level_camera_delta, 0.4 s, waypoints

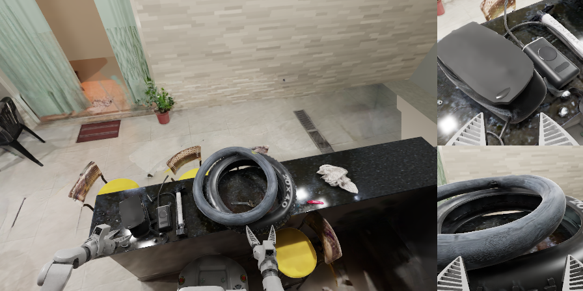R 200 1113 421, -1 35 94, 100 0 1, 119. L -499 1118 390, 21 79 57, 94 0 -34, 62. Camera 1269, -1 75 67, 100 1 0

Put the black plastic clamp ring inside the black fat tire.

L451559462491488504501
